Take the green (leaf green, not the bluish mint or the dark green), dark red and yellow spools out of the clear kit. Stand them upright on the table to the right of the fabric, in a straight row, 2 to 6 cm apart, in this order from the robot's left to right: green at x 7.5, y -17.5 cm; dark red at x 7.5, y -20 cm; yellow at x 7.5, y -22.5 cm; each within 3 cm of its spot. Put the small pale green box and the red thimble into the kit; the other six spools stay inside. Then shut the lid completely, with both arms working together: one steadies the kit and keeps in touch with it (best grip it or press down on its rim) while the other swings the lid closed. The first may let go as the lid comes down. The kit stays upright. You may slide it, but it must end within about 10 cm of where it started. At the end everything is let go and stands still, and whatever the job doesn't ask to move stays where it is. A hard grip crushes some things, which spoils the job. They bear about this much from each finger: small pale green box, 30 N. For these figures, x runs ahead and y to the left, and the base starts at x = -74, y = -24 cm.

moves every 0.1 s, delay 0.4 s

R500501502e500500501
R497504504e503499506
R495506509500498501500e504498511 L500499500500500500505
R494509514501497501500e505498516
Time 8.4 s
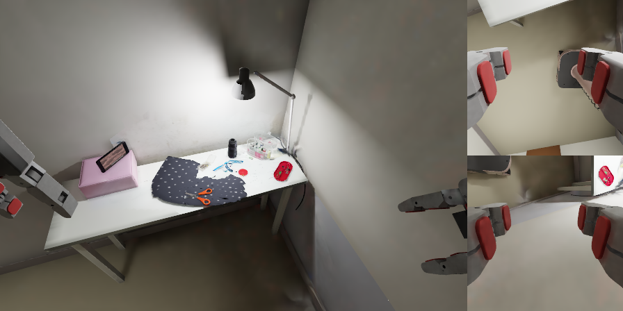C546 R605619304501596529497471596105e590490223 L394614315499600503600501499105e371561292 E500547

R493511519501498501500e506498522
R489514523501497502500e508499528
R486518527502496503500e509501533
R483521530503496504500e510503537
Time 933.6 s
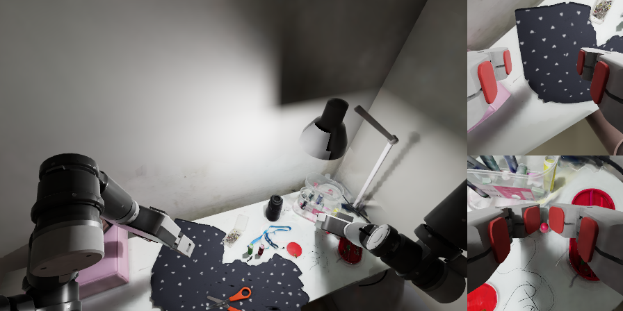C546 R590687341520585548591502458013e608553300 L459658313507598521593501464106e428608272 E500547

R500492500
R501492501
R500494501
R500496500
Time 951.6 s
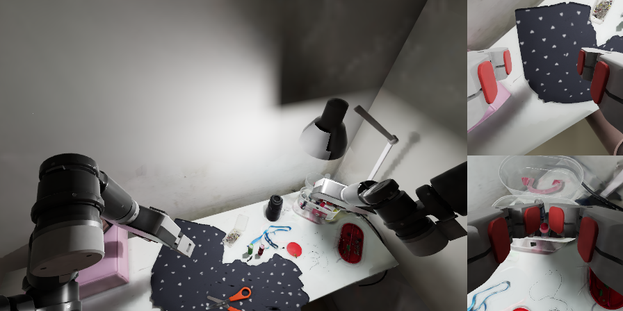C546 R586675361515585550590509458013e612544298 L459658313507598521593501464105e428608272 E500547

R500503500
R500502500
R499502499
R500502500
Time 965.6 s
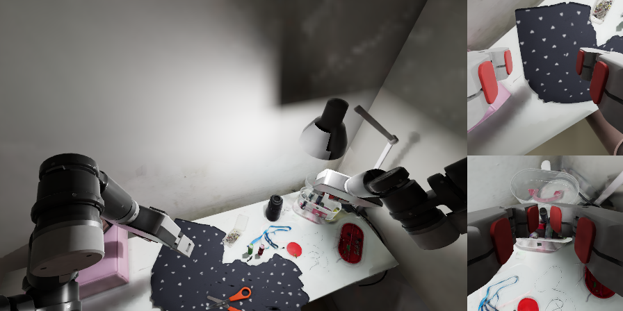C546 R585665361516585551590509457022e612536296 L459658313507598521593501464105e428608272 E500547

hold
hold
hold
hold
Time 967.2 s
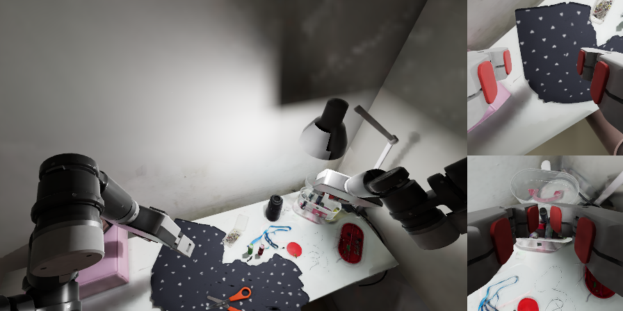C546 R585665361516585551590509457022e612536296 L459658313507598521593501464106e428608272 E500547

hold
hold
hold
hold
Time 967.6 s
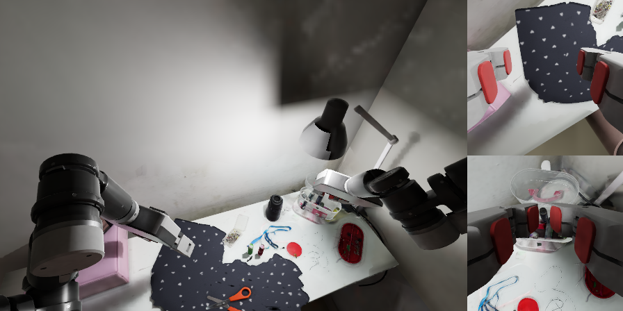C546 R585665361516585551590509457022e612536296 L459658313507598521593501464105e428608272 E500547

hold
hold
hold
hold
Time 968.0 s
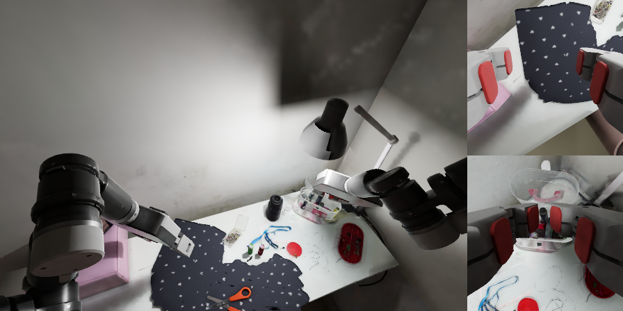C546 R585665361516585551590509457022e612536296 L459658313507598521593501464105e428608272 E500547

hold
hold
R502499495501500499500
R504499489502501497500
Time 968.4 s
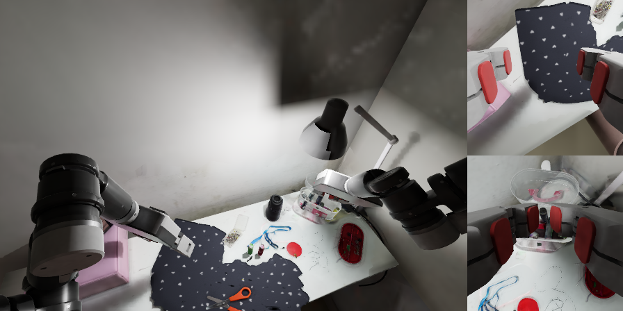C546 R585665361516585551590509457022e612536296 L459658313507598521593501464106e428608272 E500547

R504500487503501497500
R502500487503501497500
R503500486503501496500
R503500486503500497500
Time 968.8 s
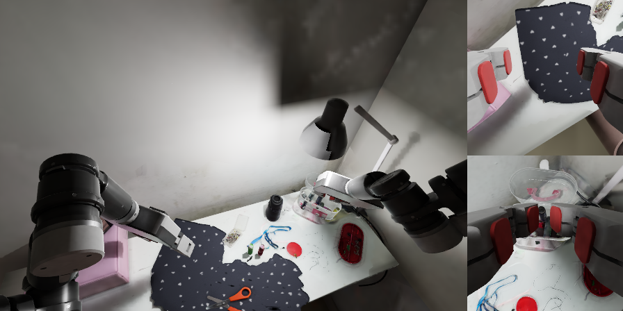C546 R587665359517584551590508456022e612537296 L459658313507598521593501464105e428608272 E500547

R501501492
R502501492502501498500
R504501488503501497500
R503502486502500497500
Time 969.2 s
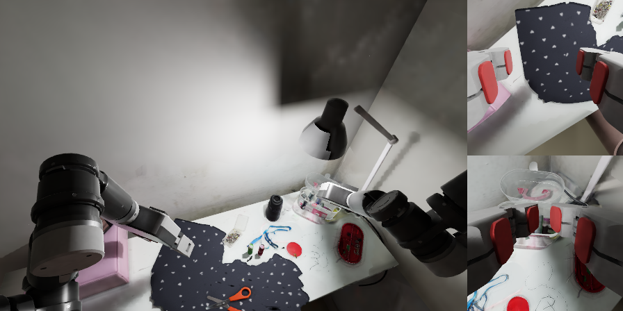C546 R589664354523580555589506455022e608538297 L459658313507598521593501464105e428608272 E500547

R504501487502501498500
R504502487503501498500
R504502487503501497500
R502501491
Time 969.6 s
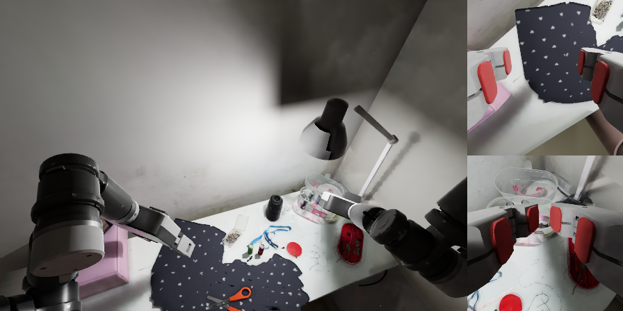C546 R591665349526577558589505454022e604541298 L459658313507598521593501464105e428608272 E500547

R502503492
R506504490501500499500
R506505488
R505505488501500499500
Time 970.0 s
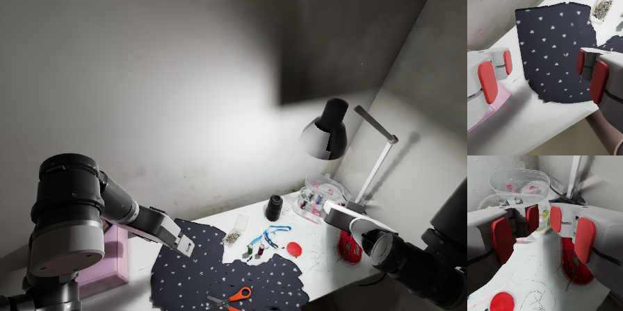C546 R592665345529574561588504453022e599545299 L459658313507598521593501464104e428608272 E500547

R506505488
R505506488501500498500
R505504491e490507500
R503505491
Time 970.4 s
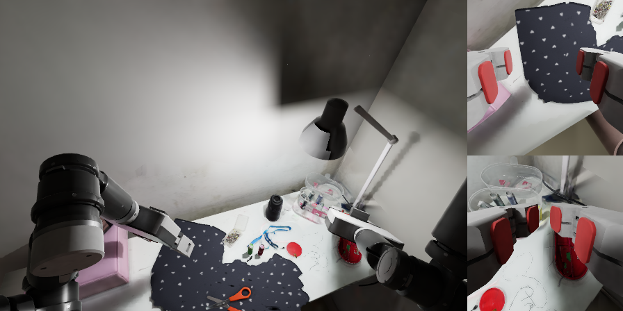C546 R595667340531573561588503452022e597548299 L459658313507598521593501464105e428608272 E500547

R506506491
R507507490
R506507490
R506507489
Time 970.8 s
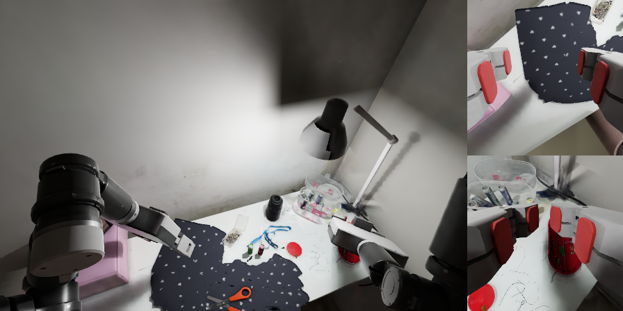C546 R597669336532571562588502452022e594552299 L459658313507598521593501464105e428608272 E500547

R507507489
R505506492
R505506492
R507506490
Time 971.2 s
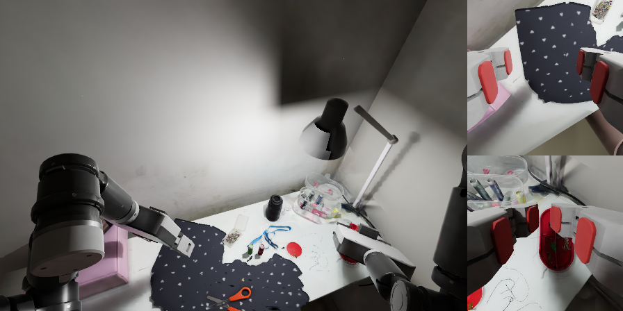C546 R600671332532571562588502452022e594556299 L459658313507598521593501464104e428608272 E500547

R507506490
R506506491
R505506492
R504506493
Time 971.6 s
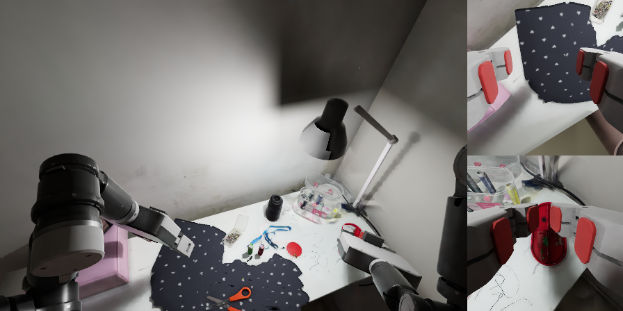C546 R603674328532571562588502452022e594560299 L459658313507598521593501464105e428608272 E500547

R504505493
R503503495
R503502496
R503503496
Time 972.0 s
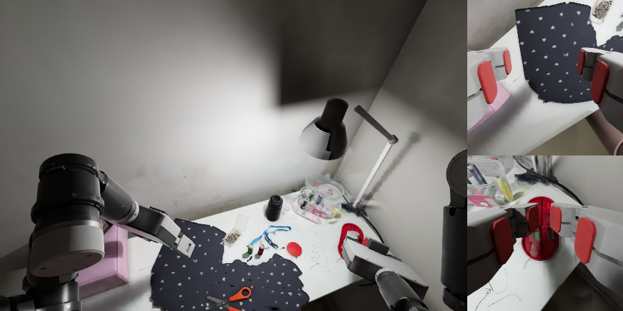C546 R606677324532571562588502452022e594564299 L459658313507598521593501464105e428608272 E500547

R503503495
R502503496e496502499
R502503497
R502502497
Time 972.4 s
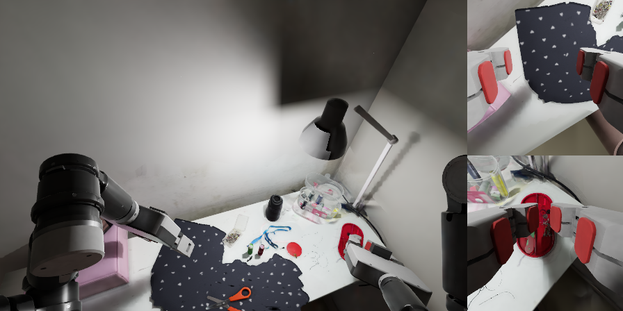C546 R607678322532571562588502452022e594566299 L459658313507598521593501464104e428608272 E500547

R502502496
R502502497
R501502498
R501501498
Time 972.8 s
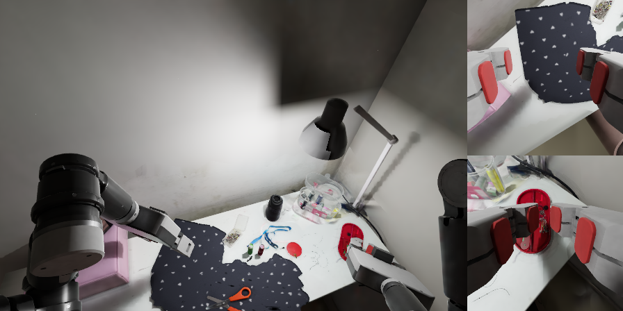C546 R608679320532571562588502452022e593568298 L459658313507598521593501464105e428608272 E500547

R501501498
R501501498
R501501498
R501501499
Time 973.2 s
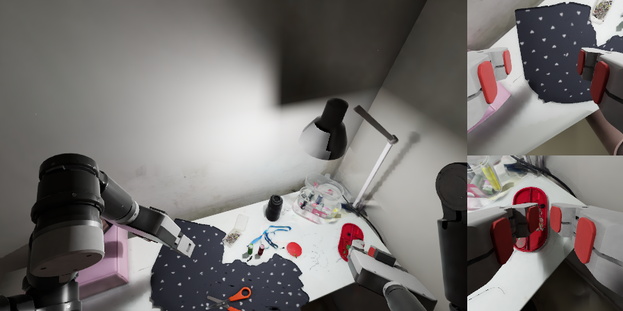C546 R609680319532571562588502452022e593569298 L459658313507598521593501464105e428608272 E500547

R501501499
R501501498
R501501498
R501501498
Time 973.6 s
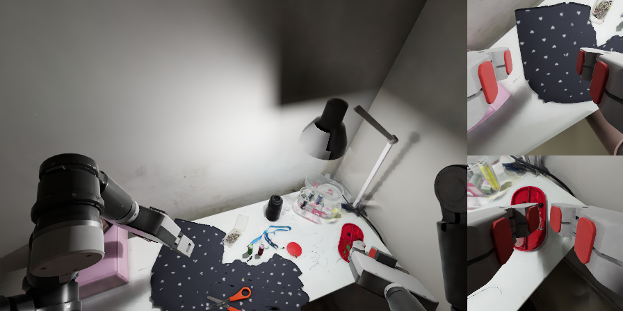C546 R610680318532571562588502452022e593570298 L459658313507598521593501464104e428608272 E500547

R501501498
R501501498
R501501498
hold
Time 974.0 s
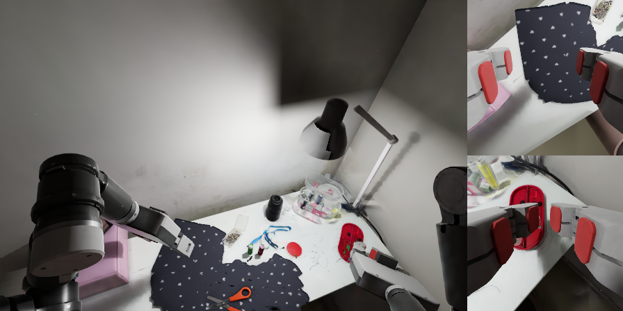C546 R610681318532571562588502452022e593571298 L459658313507598521593501464105e428608272 E500547

hold
hold
hold
hold
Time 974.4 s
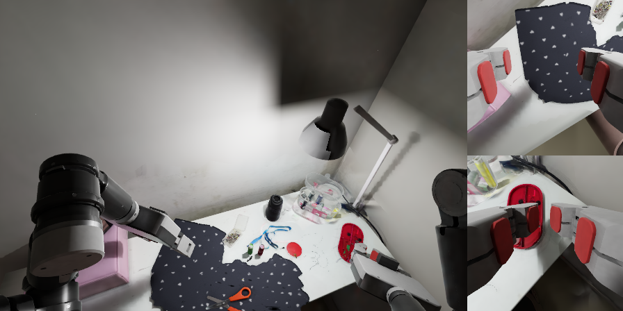C546 R610681317533571562588502452022e593572298 L459658313507598521593501464105e428608272 E500547

hold
hold
hold
hold
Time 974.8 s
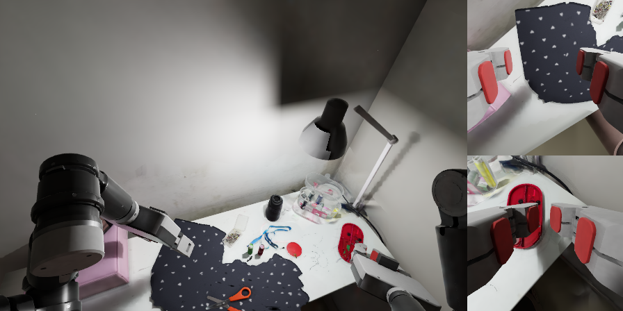C546 R610681317533571562588502452022e593572298 L459658313507598521593501464105e428608272 E500547

hold
hold
hold
hold
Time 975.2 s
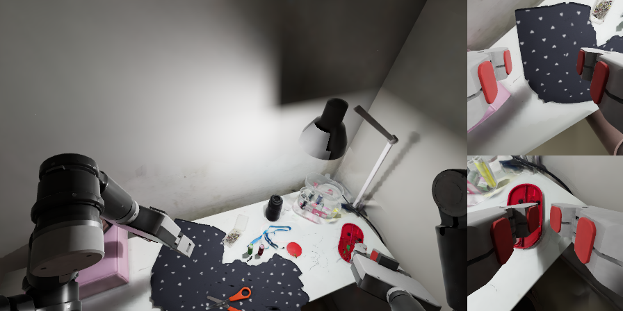C546 R610681317532571562588502452022e593572297 L459658313507598521593501464106e428608272 E500547

hold
hold
hold
hold
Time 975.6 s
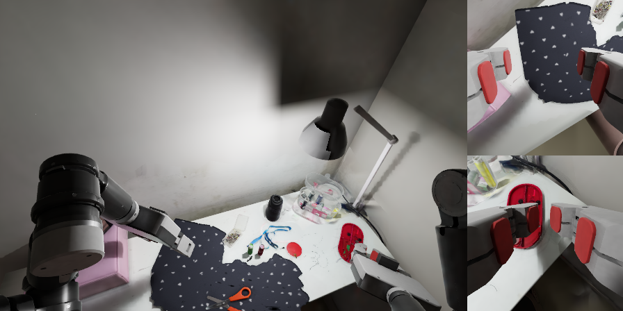C546 R610681317532571562588502452022e593572298 L459658313507598521593501464105e428608272 E500547

hold
hold
hold
hold
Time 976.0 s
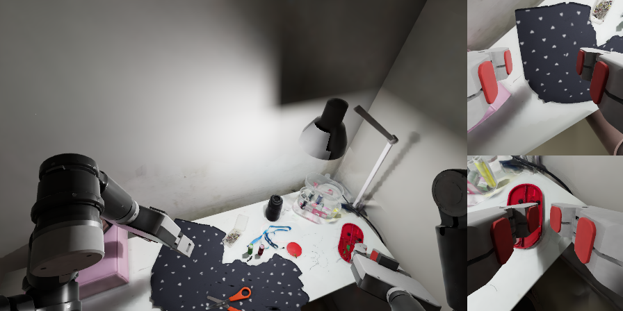C546 R610681317532571562588502452022e593572297 L459658313507598521593501464104e428608272 E500547

hold
hold
hold
hold
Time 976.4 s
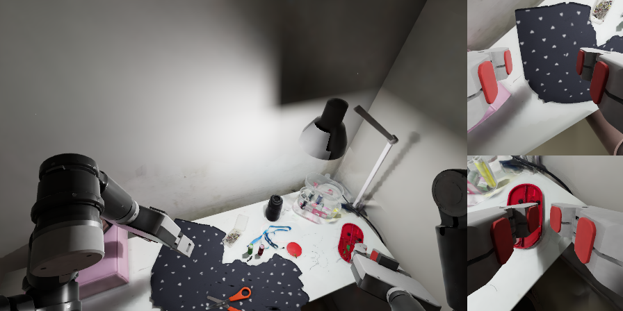C546 R610681317532571562588502452022e593572298 L459658313507598521593501464105e428608272 E500547

hold
hold
hold
hold
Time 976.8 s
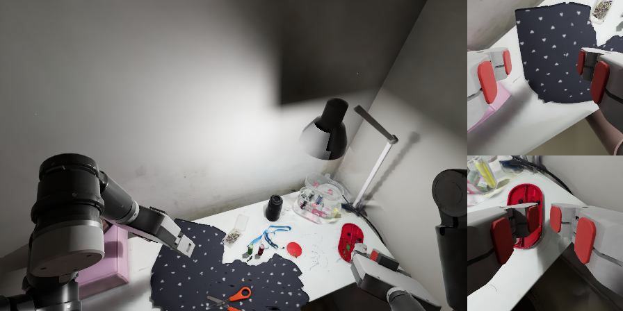C546 R610681317532571562588502452022e593572298 L459658313507598521593501464105e428608272 E500547

hold
hold
hold
hold
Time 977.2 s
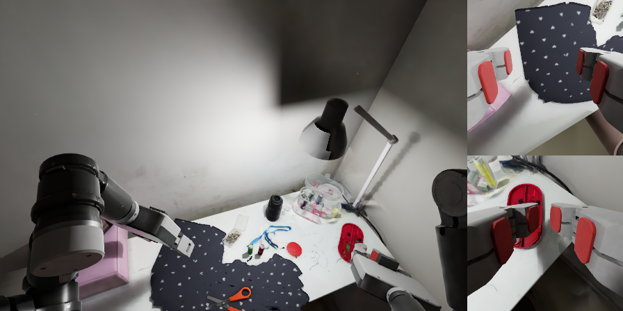C546 R610681317532571562588502452022e593572298 L459658313507598521593501464104e428608272 E500547

hold
hold
hold
hold
